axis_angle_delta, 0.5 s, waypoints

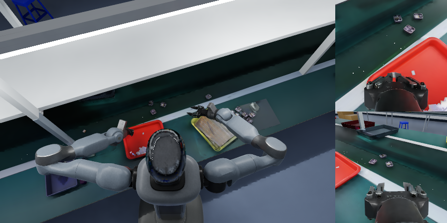R 549 -157 121, 47 67 -57, 82 -58 0, 53. L 422 268 61, 49 -17 -85, -34 -94 -1, 9. Camera -168 -18 1362, 50 2 -87, 0 -100 -2

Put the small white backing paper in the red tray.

right position: 0.0 0.0 0.0; rotation: -0.64 -0.75 -0.17 0.1; gripper: 5.4
left position: -2.1 1.3 -1.6; rotation: -0.11 -0.14 0.98 6.6; gripper: 0.5
